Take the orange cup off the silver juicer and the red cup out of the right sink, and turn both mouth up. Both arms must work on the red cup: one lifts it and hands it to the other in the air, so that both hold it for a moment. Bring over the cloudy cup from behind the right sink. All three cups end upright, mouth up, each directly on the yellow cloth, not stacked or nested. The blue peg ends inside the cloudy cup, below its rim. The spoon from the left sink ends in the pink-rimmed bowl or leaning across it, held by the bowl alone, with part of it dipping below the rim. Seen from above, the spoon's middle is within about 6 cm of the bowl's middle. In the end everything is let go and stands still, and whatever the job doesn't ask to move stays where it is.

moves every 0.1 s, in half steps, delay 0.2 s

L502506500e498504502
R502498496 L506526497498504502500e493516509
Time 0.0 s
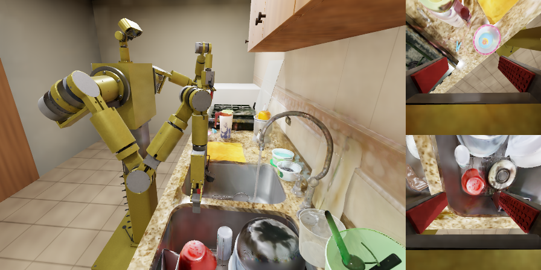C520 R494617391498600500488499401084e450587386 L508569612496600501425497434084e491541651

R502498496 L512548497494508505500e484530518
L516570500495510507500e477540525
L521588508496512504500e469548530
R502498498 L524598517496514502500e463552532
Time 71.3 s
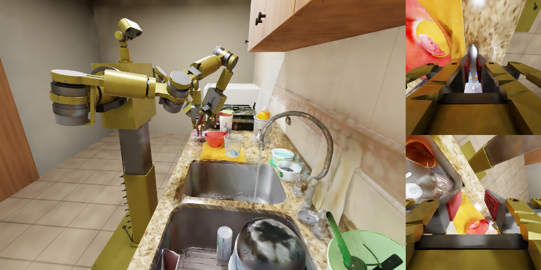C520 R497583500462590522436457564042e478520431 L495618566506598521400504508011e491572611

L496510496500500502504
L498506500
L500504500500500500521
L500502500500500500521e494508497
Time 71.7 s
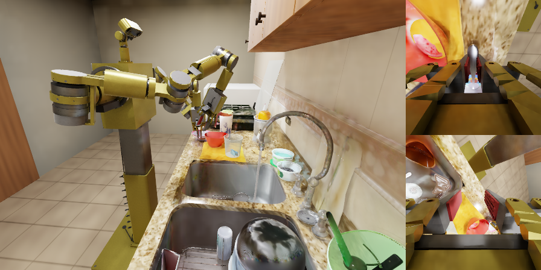C520 R497583500462590522436457564042e478520431 L495621566505598521400504508011e489576610

L500500500500500500517e493508495
hold
hold
hold
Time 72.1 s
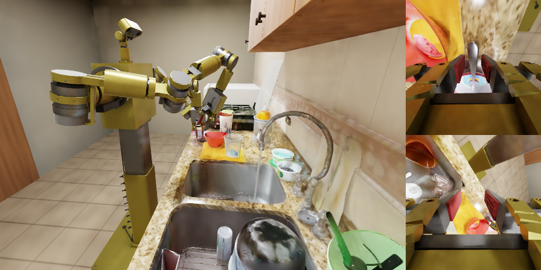C520 R497583500462590522436457564042e478520431 L495621566505598521400504508030e489577609

hold
L500466500
L500430500
L518422500498500498540
L537424504498500498540
L543424507500500500540e544414515
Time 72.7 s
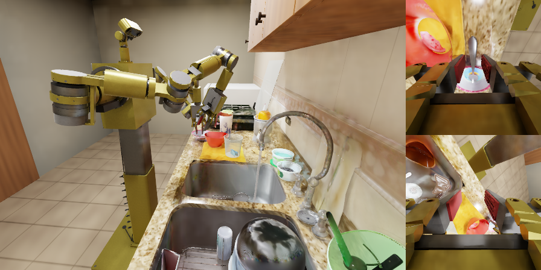C520 R497583500462590522436457564042e478520431 L496612567505598522400503508036e491572607

L543424507500500500522e545400527
L546420513502498498510
L544422511
L525458505e513452511
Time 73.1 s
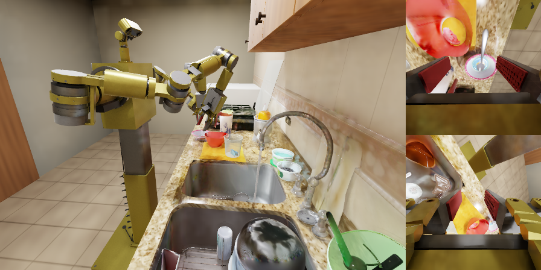C520 R497583500462590522436457564042e478520431 L504596569505598521400504508080e498557608

L508490499e505478511
hold
hold
hold
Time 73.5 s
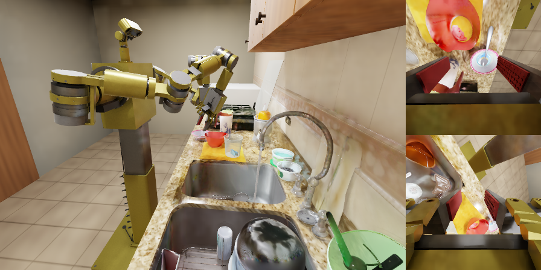C520 R497583500462590522436457564042e478520431 L508588569506598521400504508081e501549609

L506500495498494498500e500500502
L524502479491478493500e500500502
L550506464485456488500e500498502
L581506453478436482500e500496502
L611502451473422477500e500496502
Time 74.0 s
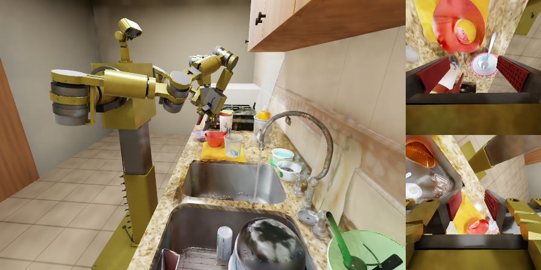C520 R497583500462590522436457564042e478520431 L512589566507598518400508495081e501548609

L640498460471412473500e500494500
L662490477470408469500e502494500
L677484500470408465500e502494502
L680478524472412463500e500494502
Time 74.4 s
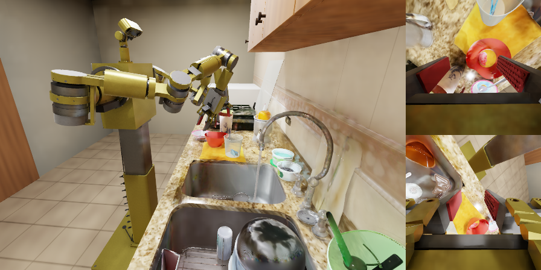C520 R497583500462590522436457564042e478520431 L539589557519598504425517436081e501547609

L677470548476416463500e502492500
L662466564478424464500e502492500
L637466571482438466500e500496502
L608470568487452471500e500498502
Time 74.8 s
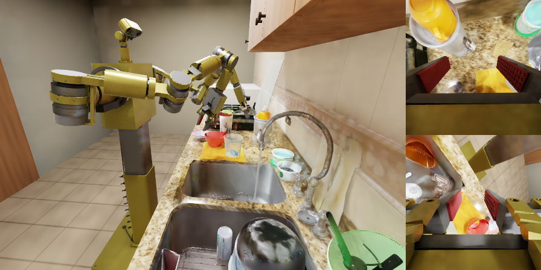C520 R497583500462590522436457564042e478520431 L578583563544590505487511401081e501546609

L575478554492466479500e500498502
L544486533494480487500e500500502
L514494513498494496500e500500502
hold
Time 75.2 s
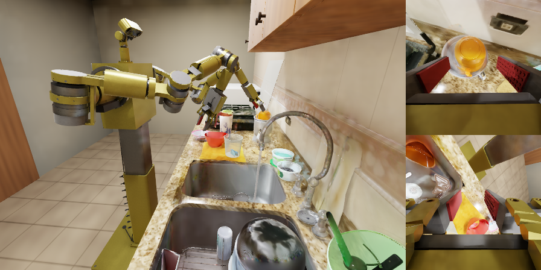C520 R497583500462590522436457564042e478520431 L599577576558580513521501402081e501545609

hold
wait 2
L507512505
L511520509
L511522509
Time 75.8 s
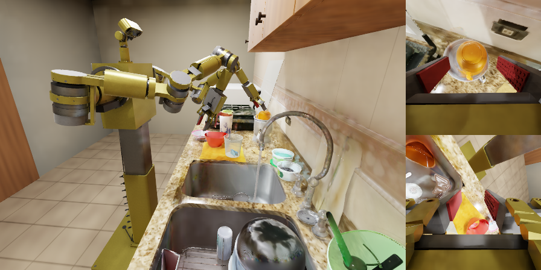C520 R497583500462590522436457564042e478520431 L600577576559580513523500403081e501545610

L511522511
L511520509
L513520505e496514486
L512518503e496514484
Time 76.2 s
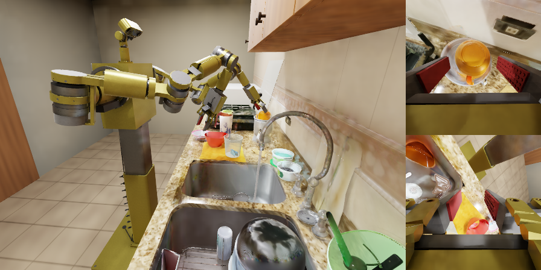C520 R497583500462590522436457564042e478520431 L602581578559580513523499403081e501546610

L510516501
L510514501
L510516503
L508512503
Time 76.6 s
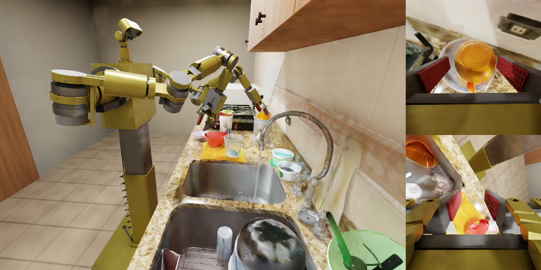C520 R497583500462590522436457564042e478520431 L605584580559580514523500403081e500549609

L506510501
L504506502502500500495
L500502500502500500495e497508492
L500500498500500500495e497508492
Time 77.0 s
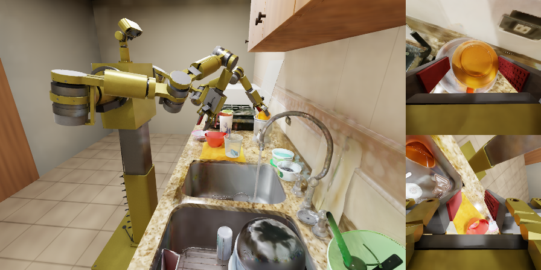C520 R497583500462590522436457564042e478520431 L607587580559580514523500403081e500549609

L500502498498500500491
L500502500500500500495
L500500500500500500495
L498492500500500500495
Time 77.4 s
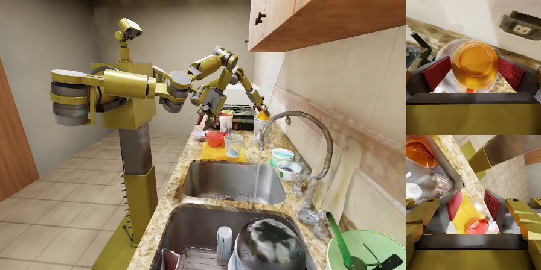C520 R497583500462590522436457564042e478520431 L608587580559579514523500403077e500550608

L500484500500500500505
L500466500
L500452500
L473436493
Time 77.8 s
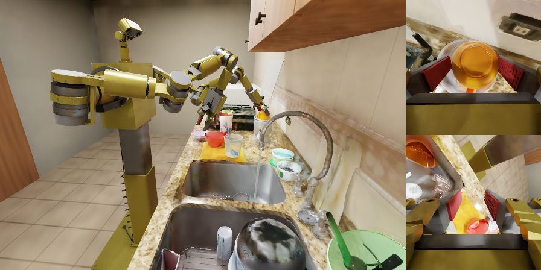C520 R497583500462590522436457564042e478520431 L607585580559580514523500403077e500548607

L444428484
L466456488e499504490
L496490496e497506490
hold
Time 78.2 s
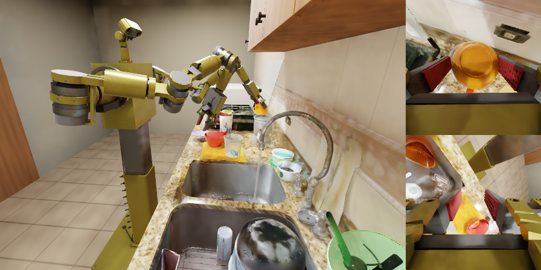C520 R497583500462590522436457564042e478520431 L601573579559580514523501403077e501545607

hold
hold
L498502496496498500500e500502498
L488504487488496503500e498504496
L477506476479496508500e497506494
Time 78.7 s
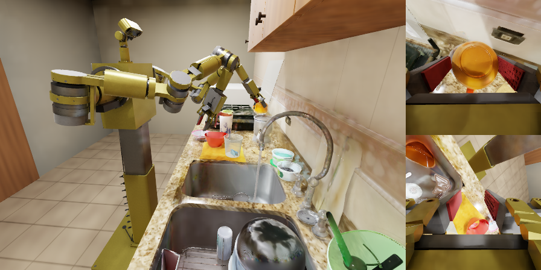C520 R497583500462590522436457564042e478520431 L600572578559580514523500403077e501545606

L468506463469494512500e497508492
L456504451459490515500e495510491
L449500441452488520500e494514487
L440492432444488522500e492516483
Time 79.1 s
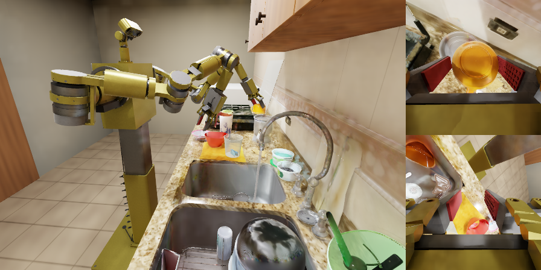C520 R497583500462590522436457564042e478520431 L594573572552585501529484406077e500547604

L434480429442490525500e492518483
L427470428439490527500e490518481
L426458432437490529500e487520477
L423450438437494531500e487520475
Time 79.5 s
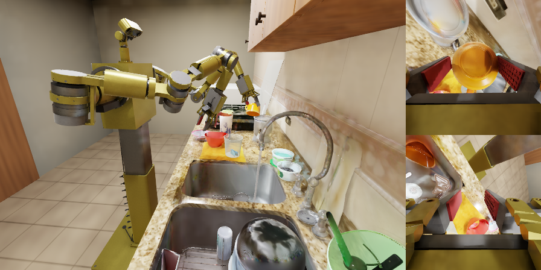C520 R497583500462590522436457564042e478520431 L581571558538587468542453422077e499550601

L424440448437494531500e485520474
L423432458437494531500e484522470
L424430470441498529500e482522468
L430434486445500526500e482518470
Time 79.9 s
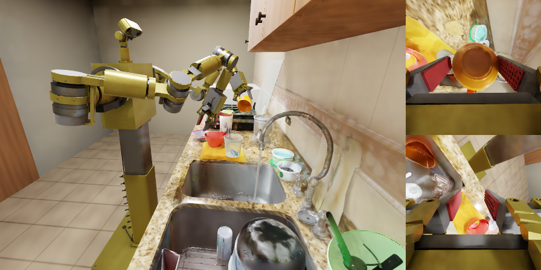C520 R497583500462590522436457564042e478520431 L563559545521569431560435453077e496554596

L435438497449498526500e482518470
L440444505452500524500e482516470
L445452512456500521500e482514470
L449460516462500518500e483512472
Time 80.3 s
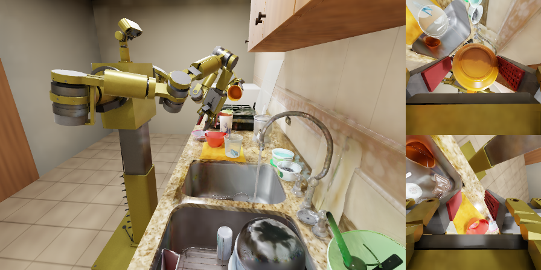C520 R497583500462590522436457564042e478520431 L548545542510539409574436480077e492558589

L458470517468500516500e485508474
L466478516473500513500e487506477
L471484513479500508500e490506481
L479490510487500506500e492504487
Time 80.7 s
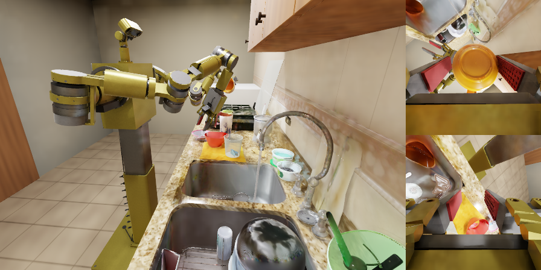C520 R497583500462590522436457564042e478520431 L537537546506514401582443497077e489561584

L489494505493500505500e495502493
L496498502e498502496
hold
hold
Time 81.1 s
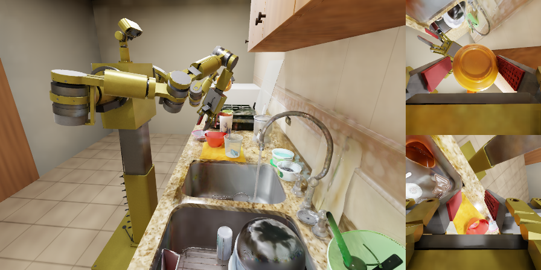C520 R497583500462590522436457564042e478520431 L533535547505506400584446501077e487561581

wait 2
R507492523508506501500e500504498
R527462581533528504500e506520481
R560408634559552509500e509544457
R596348636574564516500e508554449
R622308599579568521500e504558447
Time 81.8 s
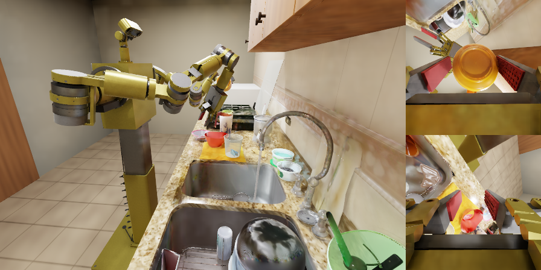C520 R501576514465584542446445564042e478523428 L533535547505505400585447502077e487561581

R620312545569560522500e501552454
R585372506544538517500e499536470
R534452496517512506500e499512490
R506492499
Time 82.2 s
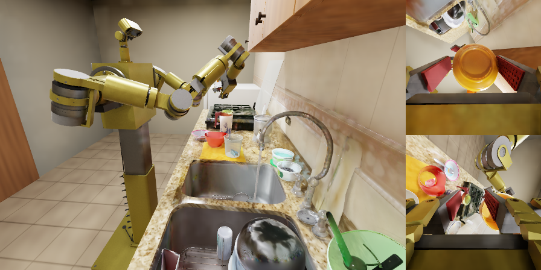C520 R524540532486545588483411543042e480534419 L533535547505505400585447502077e487561581

hold
hold
hold
R504502514e499498510
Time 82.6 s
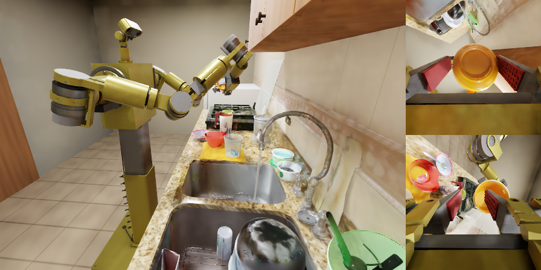C520 R528537531489541591486409539042e479534418 L533535547505505400585447502077e487561581

R513508543e498484534
R513516565e495474549
R508518553e494482539
R501508524e498494516
R497500506
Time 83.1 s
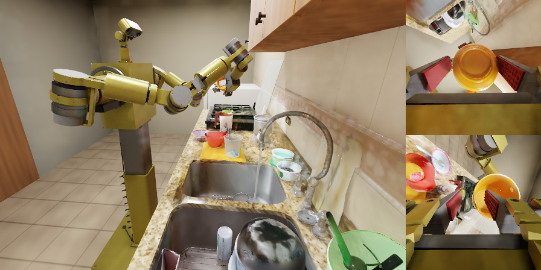C520 R530540540489541591486409539042e479531424 L533535547505505400585447502077e487561581

hold
hold
hold
R500500500500502500460
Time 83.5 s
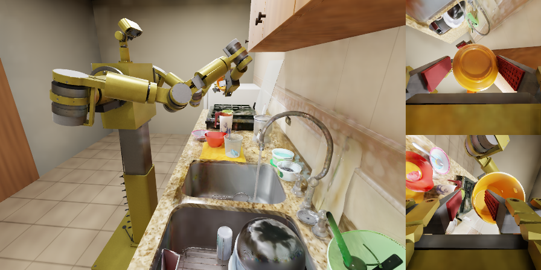C520 R530540542488541591486409539042e479530427 L533535547505505400585447502077e487561581

R500500500500502500460
R502502500500500500470
R502500500500500500490
R500498500500500500493
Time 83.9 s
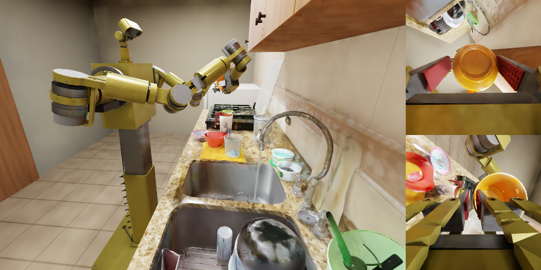C520 R529541542489542590486409540009e479530426 L533535547505505400584446502077e487561581

R500500500500500500493
R500500500500500500493
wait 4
L500500502500500500514
L500502502500500500506
L500502502500500500505e495520513
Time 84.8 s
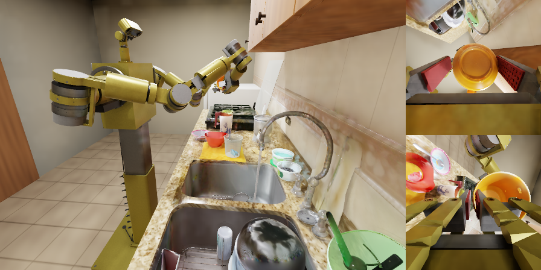C520 R530541542489542590487409540008e479530427 L533535547505505400584446502077e487562581

Le498518514
hold
hold
hold
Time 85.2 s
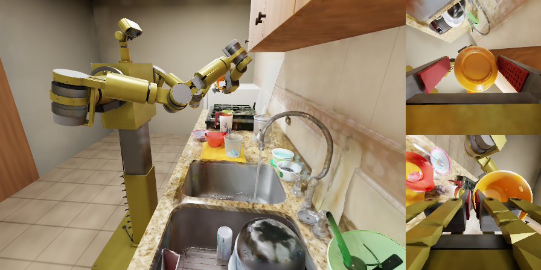C520 R530541542489541590486409540007e479530427 L533536547505505400585447502080e487564584

L508514519e504506520
L526542568e513516565
L534558603e515522599
L526544588e510516583
L511520543e505506540
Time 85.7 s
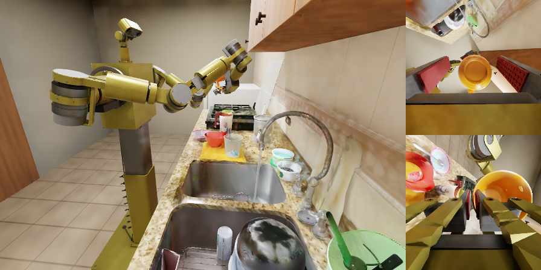C520 R530541542489541590486409540007e479530427 L537541557505505400584446502080e488565590

L503504510
hold
hold
hold
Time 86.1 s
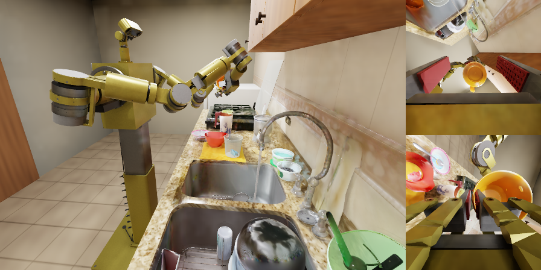C520 R530541542489541590486409540007e479530427 L539546565506505400585447502080e490567600

R498502500e500504498
R494514499494502505493e500504498
R488528497489502511493e500502500
R480542498486504516493e500502500
R475554495480506520493e502506498
R471566489474508523493e500504500
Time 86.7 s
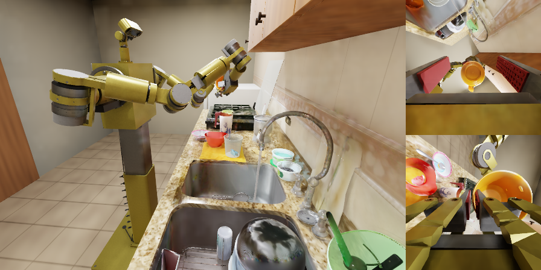C520 R528543542488545589492411544007e479530427 L539546565506505400585447502080e490567600

R466572488473510525493e502504498
R464580482469512526493e502504498
R463586476467514526493e500504500
R461586472465516526493e500506502
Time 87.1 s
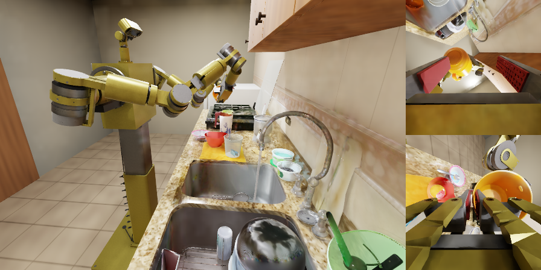C520 R521558540484559579512421561007e479531427 L539546565506505400585447502080e490567600

R460590466463518526493e500506504
R462588464465520524493e500506502
R461586460462520522493e500506500
R463582456462522520493e500506502
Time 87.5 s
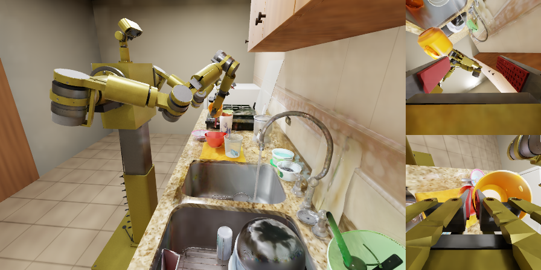C520 R512576533479575563536445576007e479532427 L539546565506505400585447502080e490567600

R467574457466522516493e500508500
R471568457469520512493e500508498
R473558461473518511493e500506500
R476550465475516509493e500506502
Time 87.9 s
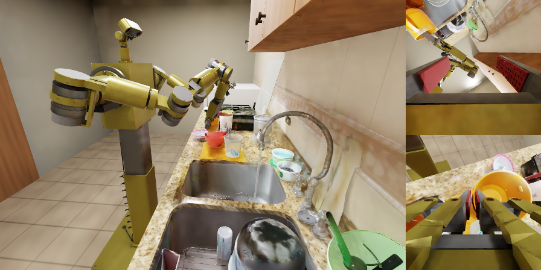C520 R505593524477586545555474579007e479533427 L539546565506505400585447502080e490567600

R480540468479514506493e500504502
R485528478486510504493e500504500
R490518487492506503493e500504500
R496506496e500502502
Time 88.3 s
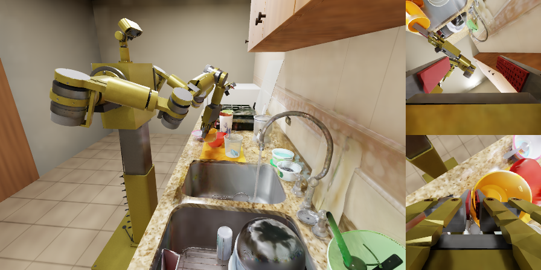C520 R501603516476592532565491575007e479534428 L539546565506505400585447502080e490567600

hold
hold
hold
hold
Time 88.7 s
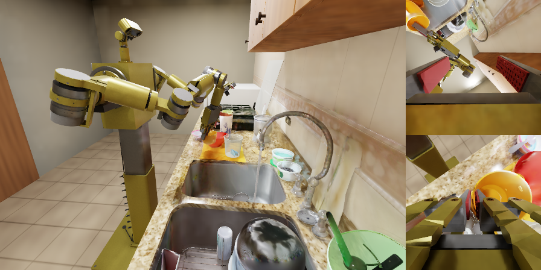C520 R500604515476592530567493574007e479534427 L539546565506505400585447502080e490567600

R498514500500500500507
R500524500
R498528500
R498528500e491548513
R500530500e488554517
R496518504
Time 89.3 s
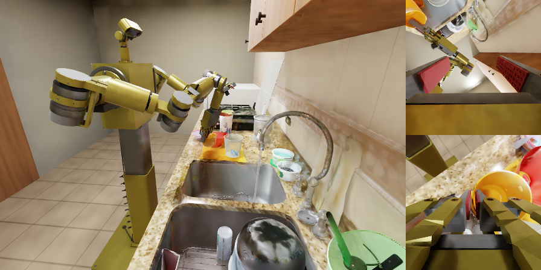C520 R500610514476593529567494574007e479537427 L539546565506505400585447502080e490567600

R498518502
R500524500
R498526500e491532511
R498528500498498500500e488536515
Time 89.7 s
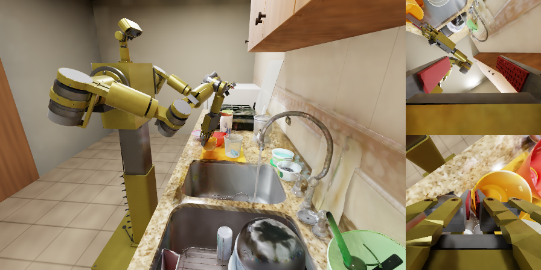C520 R500614514476592530567494574007e477545429 L539546565506505400585447502080e490567600

R494528505
R498518502
R500512500
R500512500
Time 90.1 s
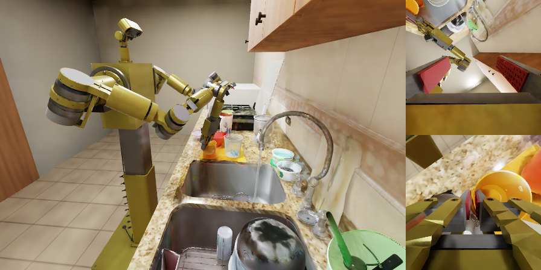C520 R500620514476593528567495574007e476550430 L539546565506505400585447502080e490567600

R498512500
R498510500e492520503
R500508500e493520505
R498506504
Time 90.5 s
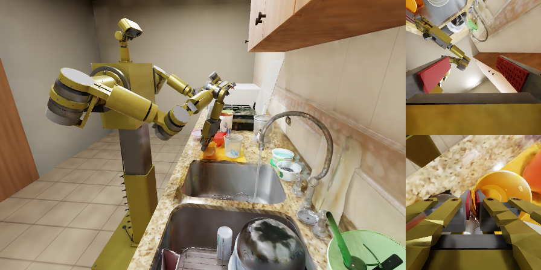C520 R500622514476593528567495574007e475551431 L539546565506505400585447502080e490567600

R498504502502500500521
R500502500502500500521
R500500500500500500517
hold
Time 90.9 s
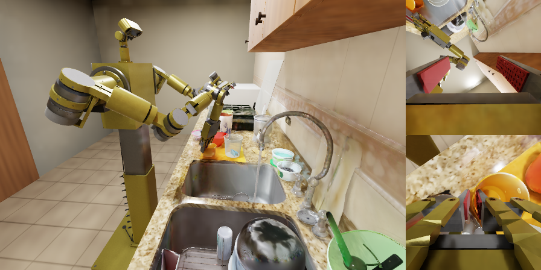C520 R500623515476593529566494575018e474554432 L539546565506505400585447502080e490567600

hold
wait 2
R500470500
R500440500
R502414502500500500540
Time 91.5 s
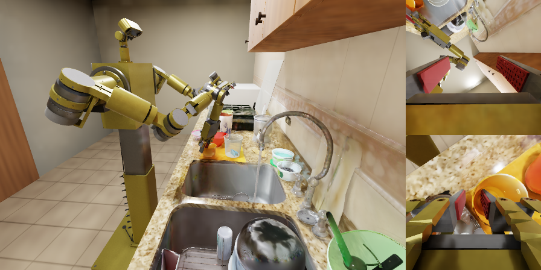C520 R500623515476593529566494575027e475553432 L539546565506505400585447502080e490567600

R502400500500500500540
R502438502500500498540
R502486500500500498525
R500498500500500500513
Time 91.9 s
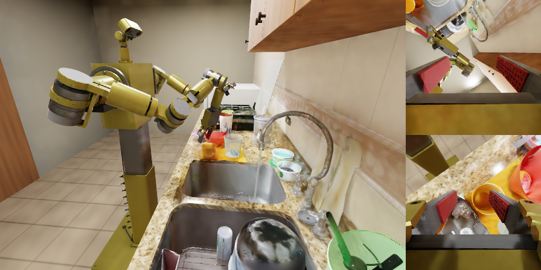C520 R500606514476593529567494574063e477544432 L539546565506505400585447502080e490567600

R500500500500500500506
hold
hold
hold
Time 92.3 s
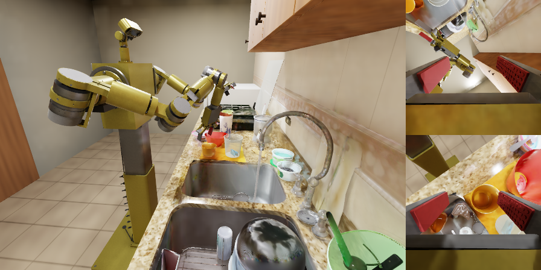C520 R501604514476593529567494574081e477543432 L539546565506505400585447502080e490567600

hold
hold
hold
hold
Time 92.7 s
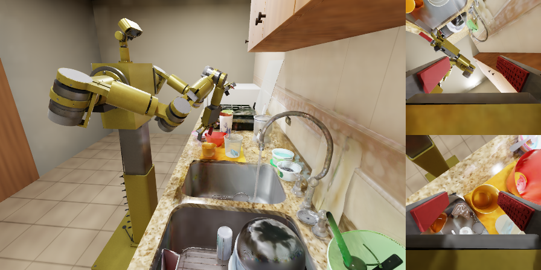C520 R501604514476593529567494574081e477543432 L539546565506505400585447502080e490567600

hold
hold
hold
hold
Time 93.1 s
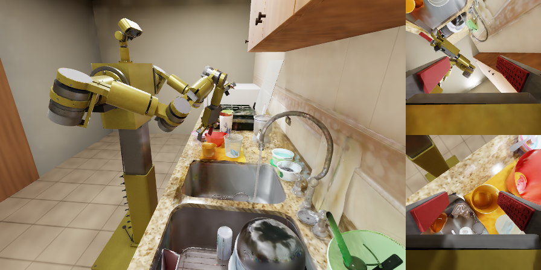C520 R501604514476593529567494574081e477543432 L539546565506505400585447502080e490567600

hold
hold
hold
hold
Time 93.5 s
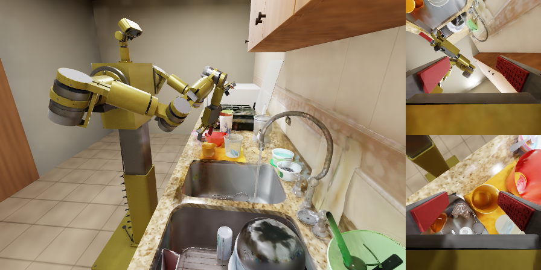C520 R501604514476593529567494574081e477543432 L539546565506505400585447502080e490567600

done
